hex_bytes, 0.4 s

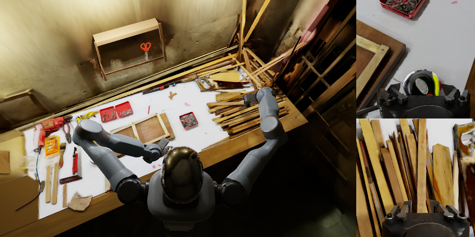R 455 1266 815, -24 89 39, -7 -42 91, 37. L -55 1323 467, 29 89 35, 77 0 -64, 86. Camera 1345, 0 88 48, 100 0 0

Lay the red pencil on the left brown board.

800800800800800800A799147DB5A881C7F57D7342
